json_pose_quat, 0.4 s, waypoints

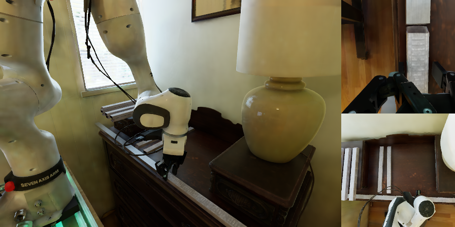R 360 -171 11, 0 15 -99, 100 -1 0, 46. Camera 5 -563 463, 64 69 -35, 73 -68 -1
{"arm": {"position": [0.360, -0.171, 0.011], "rotation": [0.054, -0.709, -0.701, -0.056], "gripper": 0.046}}

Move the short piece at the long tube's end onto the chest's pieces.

{"arm": {"position": [0.359, -0.171, 0.004], "rotation": [0.056, -0.704, -0.706, -0.055]}}
